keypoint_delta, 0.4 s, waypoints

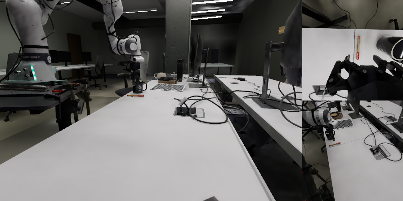R -114 199 1221, 1 100 1, 22 -1 98, 87. Camera 288, 0 25 97, 100 1 0

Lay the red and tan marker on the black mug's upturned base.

R501509499493499494498500502
